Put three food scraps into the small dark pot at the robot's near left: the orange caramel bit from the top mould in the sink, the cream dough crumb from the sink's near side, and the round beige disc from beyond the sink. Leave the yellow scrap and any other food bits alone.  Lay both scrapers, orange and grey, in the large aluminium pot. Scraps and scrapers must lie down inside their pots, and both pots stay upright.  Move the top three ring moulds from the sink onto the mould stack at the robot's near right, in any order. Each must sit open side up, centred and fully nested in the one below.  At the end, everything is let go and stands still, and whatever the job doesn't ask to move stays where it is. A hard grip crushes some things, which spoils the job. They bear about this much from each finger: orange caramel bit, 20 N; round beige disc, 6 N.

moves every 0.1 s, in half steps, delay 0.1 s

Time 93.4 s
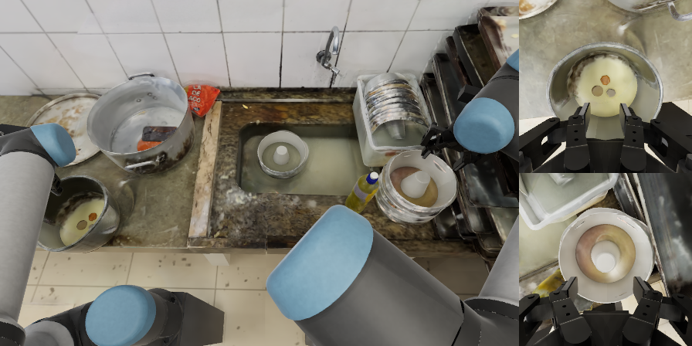C562 R606659344499600500589501455065 L363670332500600500599500483035

hold
hold
hold
hold
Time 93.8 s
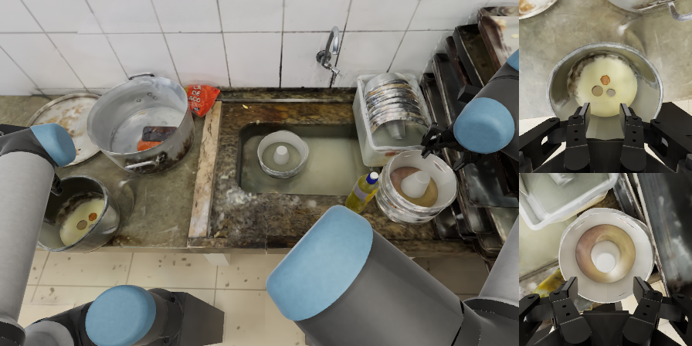C562 R606659344499600500589501455065 L363670332500600500599500483035

hold
hold
hold
hold
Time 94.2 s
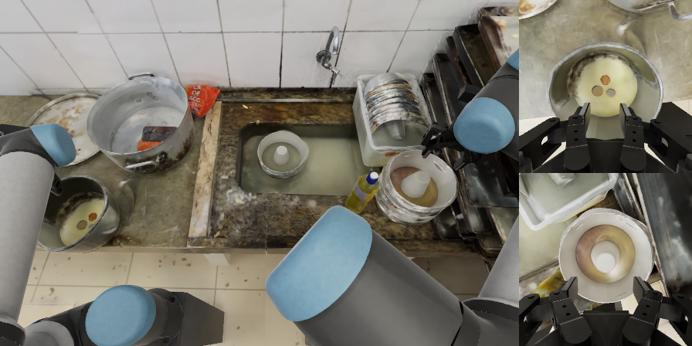C562 R606659344500600501589501455065 L363670332500600500599500483035

hold
hold
hold
hold
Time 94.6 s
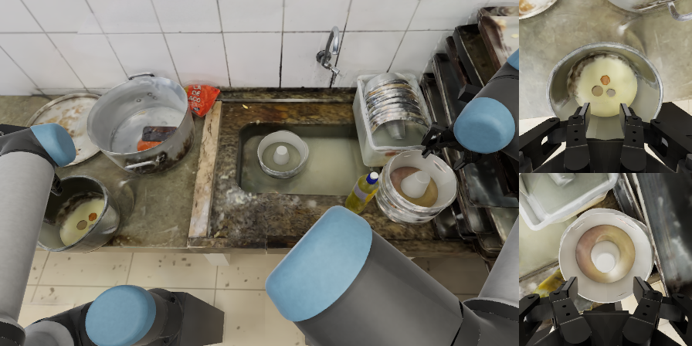C562 R606659344500600501589501455065 L363670332500600500599500483035

done
